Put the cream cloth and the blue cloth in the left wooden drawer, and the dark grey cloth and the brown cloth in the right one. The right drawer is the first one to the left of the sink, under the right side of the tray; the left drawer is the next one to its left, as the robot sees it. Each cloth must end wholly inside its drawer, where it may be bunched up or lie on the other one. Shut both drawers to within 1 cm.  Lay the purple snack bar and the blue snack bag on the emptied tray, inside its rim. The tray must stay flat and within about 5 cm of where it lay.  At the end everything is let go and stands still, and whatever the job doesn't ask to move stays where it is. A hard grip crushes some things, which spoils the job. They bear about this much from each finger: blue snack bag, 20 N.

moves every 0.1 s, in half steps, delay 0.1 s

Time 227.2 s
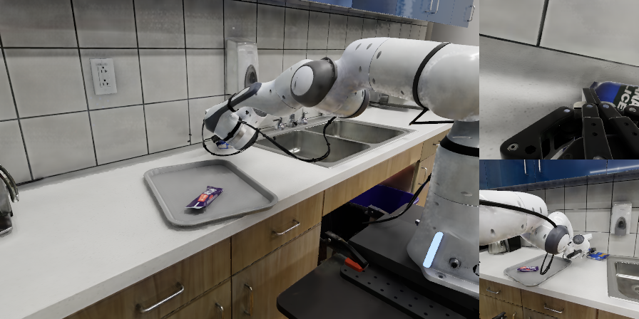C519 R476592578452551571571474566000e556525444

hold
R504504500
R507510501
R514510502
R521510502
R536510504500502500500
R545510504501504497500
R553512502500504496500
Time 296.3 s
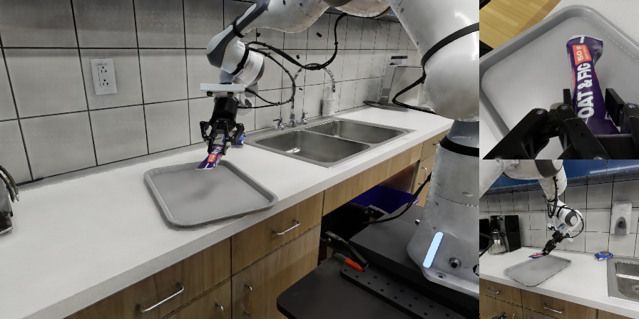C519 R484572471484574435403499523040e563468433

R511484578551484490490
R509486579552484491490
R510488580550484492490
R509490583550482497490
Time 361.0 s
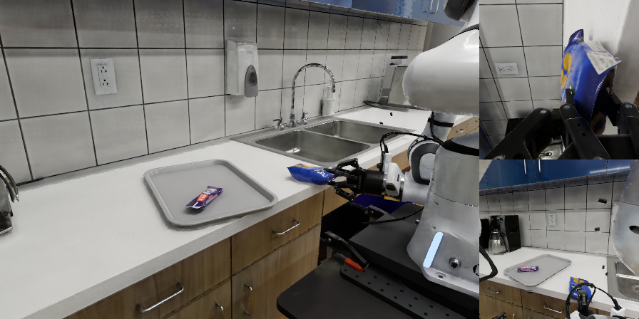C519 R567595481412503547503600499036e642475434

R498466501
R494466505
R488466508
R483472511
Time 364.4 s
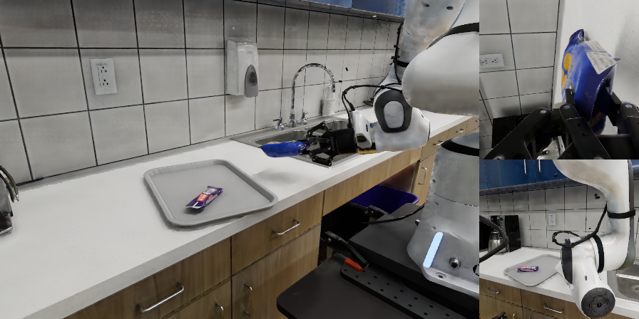C519 R544573484411524539522597490036e614445418

R415488501495492487500
R424488505496492488500
R415486510496492488500
R408484514497492486500
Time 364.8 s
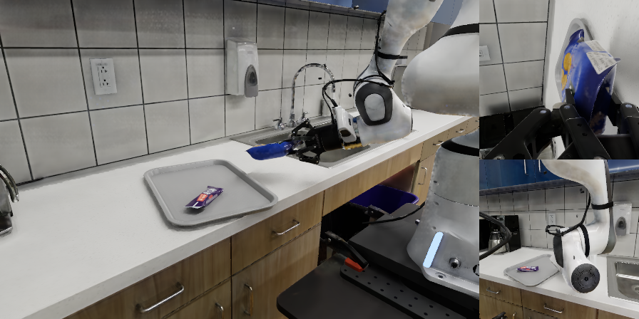C519 R533572482412532535530595488036e607443415

R418486515496492488500
R411486514496492488500
R406488514496492488500
R416490516497492490500
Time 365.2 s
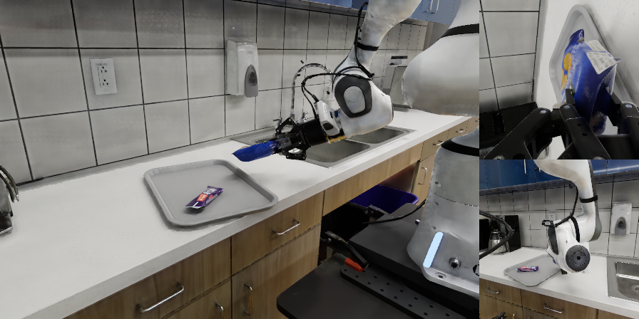C519 R523572482413539531537592487036e601442414

R408492514498492492500
R403494516499494494500
R412498516
R403504516499496498500
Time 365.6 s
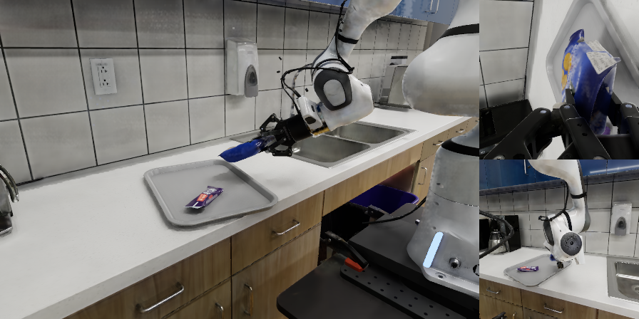C519 R510571482415546527544589487036e596442414

R397510515497496499500e471534553
R408512518497496499500e474534554
R401516517499496498500
R400520520499496498500
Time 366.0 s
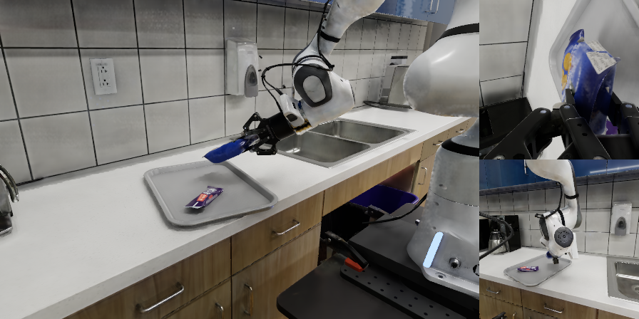C519 R498570481416548525547587487036e592443416

R413520522
R405524522501496497500
R402528523501496497500
R413528522503496496500
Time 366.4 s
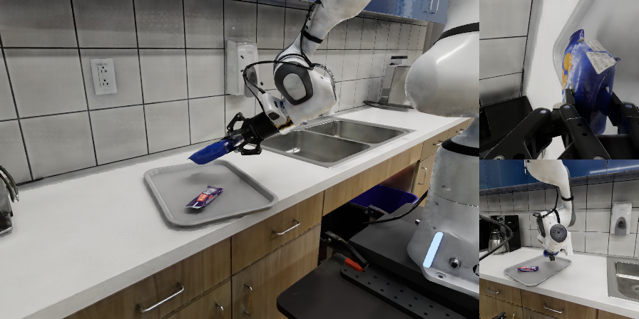C519 R487571480417551523548586485036e588447421

R408536522503494496500
R413542524503494496500
R421544525503496496500
R435554527
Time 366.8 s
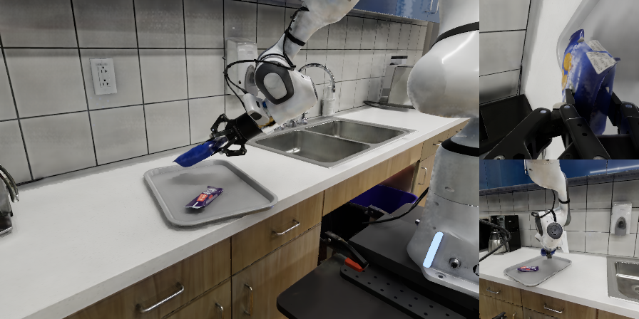C519 R475572480418553520551585486036e584451425

R448560527
R462560526
R473558525
R477552525
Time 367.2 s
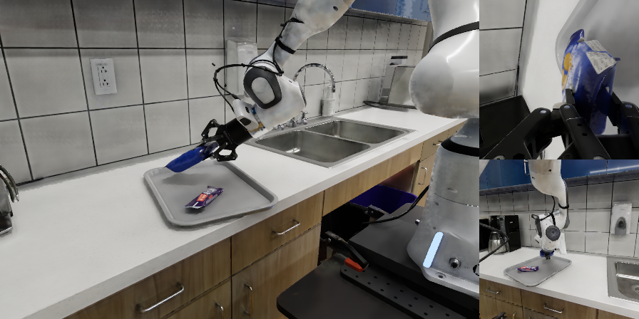C519 R470576480418553520551585485036e580455429

R481548523506498499500
R481538521506498499500
R482536518506498499500
R482538518506498499500
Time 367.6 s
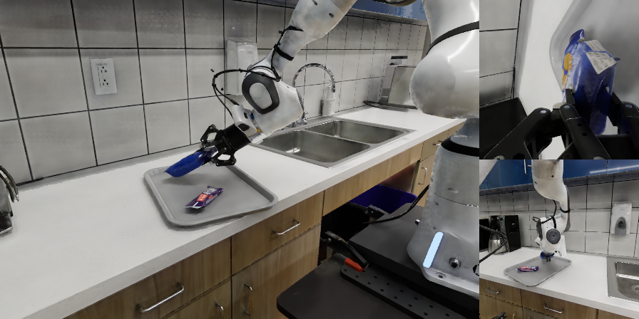C519 R469580481418554520551584485036e579459432

R482540518506498499500
R482540518506498499500
R484536517504498500500
R485530519504498500500
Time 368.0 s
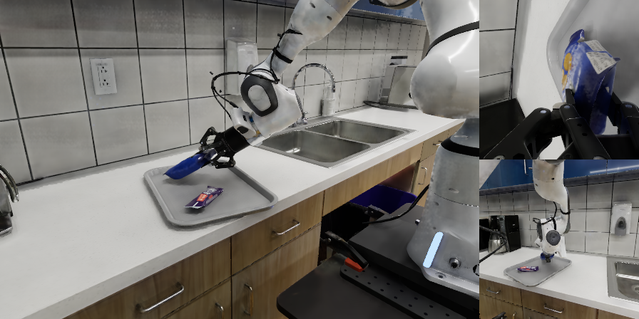C519 R468582481418554520552584485036e578460433

R487526518507498501500
R487524518507498501500
R488524515507498501500
R487522514
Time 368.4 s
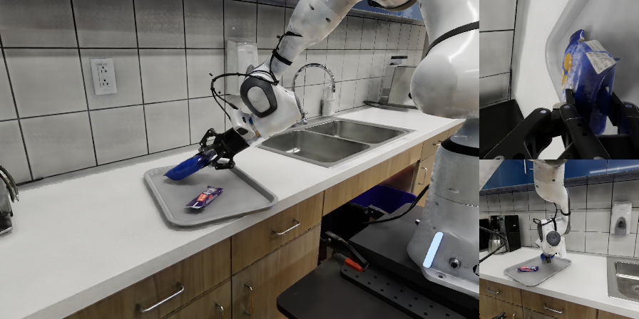C519 R468584482418554520552584486036e577461434

R488516508
R492508506
R496502502
R501500497
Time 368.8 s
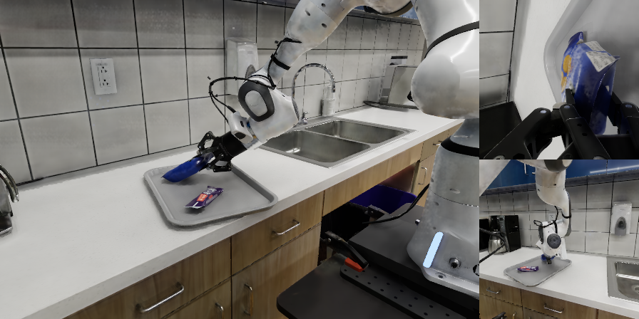C519 R466586484418553521551585487036e576464436

R503500496
R503498496
R503498496
R504504495499500498529
R504508495499500498529
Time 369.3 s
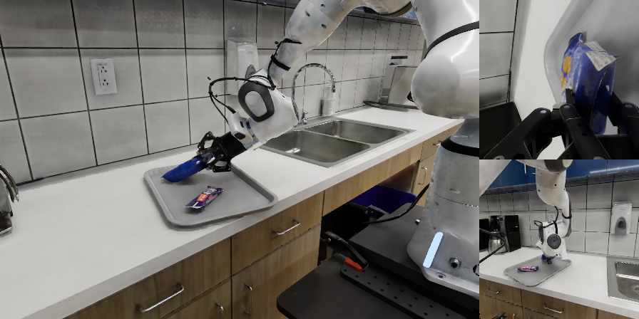C519 R466586484418553521551585488037e576464436

R504512495499500498526
R504512495500500500517
R508510498500500500508
R509508500
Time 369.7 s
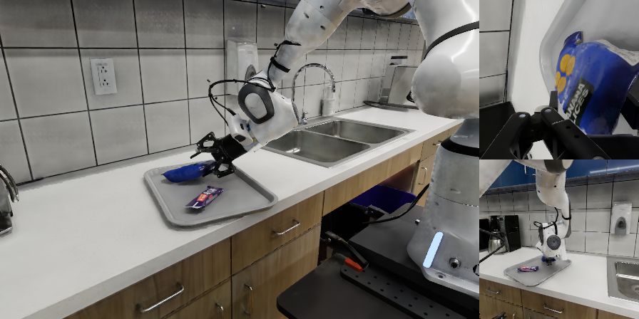C519 R467588483418554520552584487065e575465436

R517502498
R522498495
R529492492
R537488490
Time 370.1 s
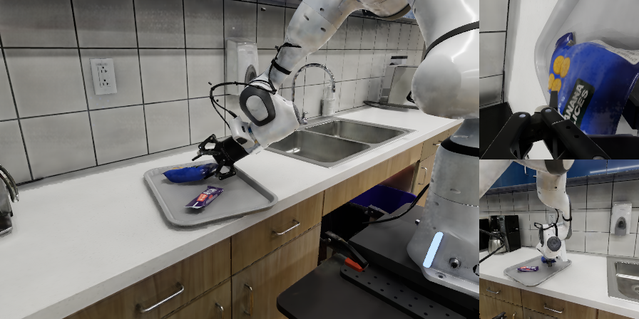C519 R468590483418554520553584487065e576465437

R544484489
R548480489
R547476487
R548472484
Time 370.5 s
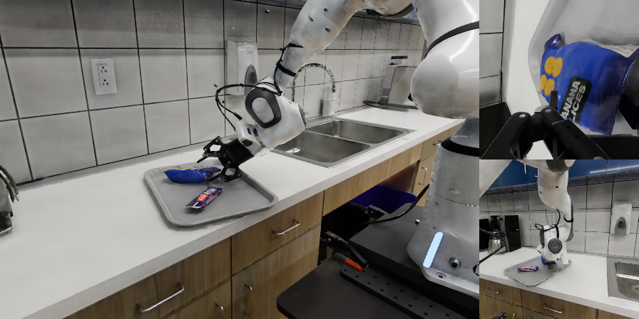C519 R472591483418554521552584486065e578464437

R545458482
R542446481499498498500
R547424478499498494500
R553408475495498491500
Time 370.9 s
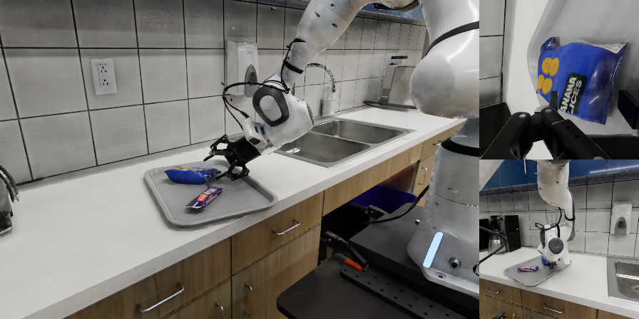C519 R477590482419554522552584486065e580462435

R564396472495500487500
R572388470494502483500
R580388468494504479500
R585390465493506477500
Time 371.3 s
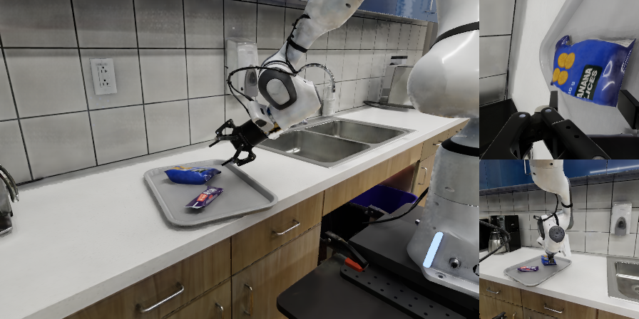C519 R483576481421557521555582485065e585451425

R588394466493508472500
R593398466492508471500
R594400465492510468500
R597404466493512465500
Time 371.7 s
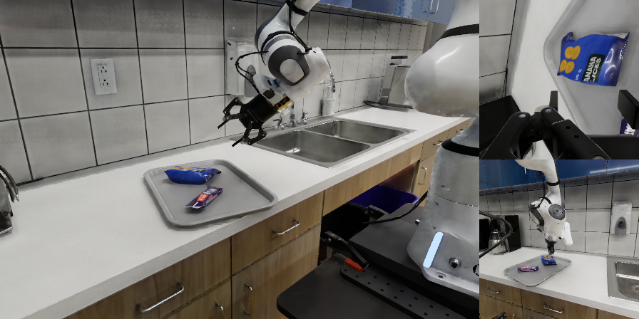C519 R489563479425564519561577482065e587441410

R578432469495510473500
R561462471497508481500
R547490478498506487500
R536504486495504491500
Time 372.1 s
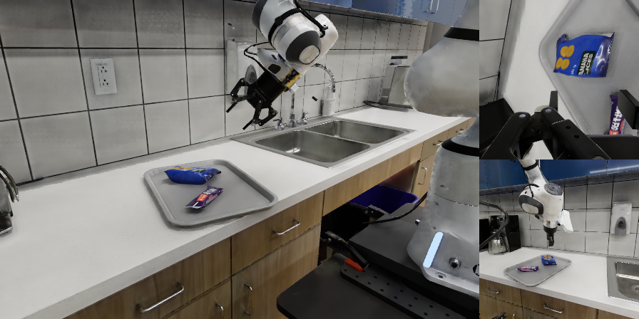C519 R498550476434572521569569478065e585434386

R527508491496504493500
R521506496497502495500
R516502496
R509498495
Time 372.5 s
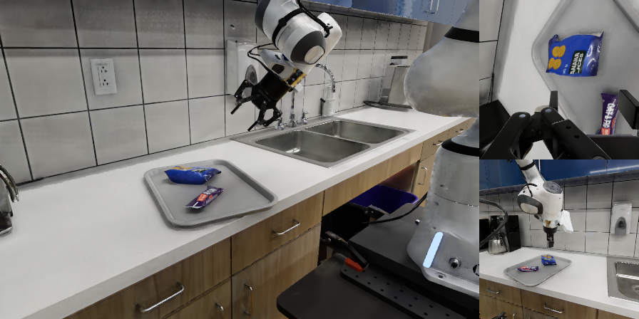C519 R501551475436574521570567477065e584434383

R503496496
R499496498
R497496499
hold
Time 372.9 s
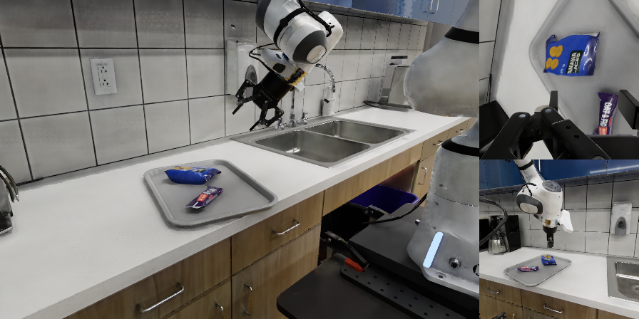C519 R502551474437575521571566476065e584434381

hold
hold
hold
hold
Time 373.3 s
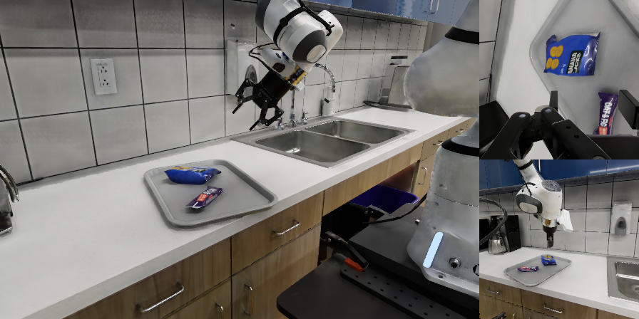C519 R502551474437575521571566477065e584434381

hold
hold
hold
hold
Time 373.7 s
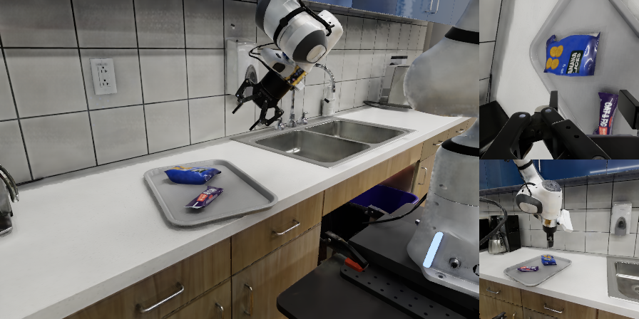C519 R502551474437575521571566477065e584434381

hold
hold
hold
hold
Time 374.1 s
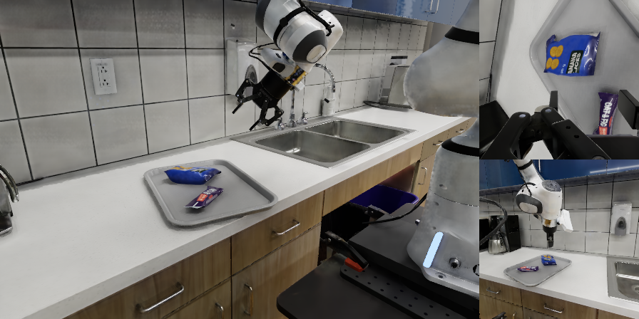C519 R502551474437575521571566477065e584434381

done
